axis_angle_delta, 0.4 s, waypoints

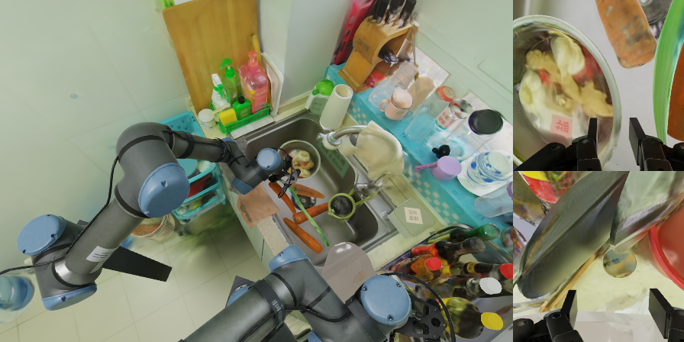R 100 -654 176, 0 -44 -90, -100 0 0, 65. L 562 -268 -106, 36 -17 -92, -83 38 -40, 30. Camera 26 -315 945, 43 14 -89, 31 -95 0

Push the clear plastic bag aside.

right position: 0.0 0.0 0.0; rotation: -0.35 -0.45 -0.82 0.1; gripper: 6.4
left position: -0.3 0.2 1.1; rotation: 0.42 -0.85 -0.33 0.1; gripper: 3.1
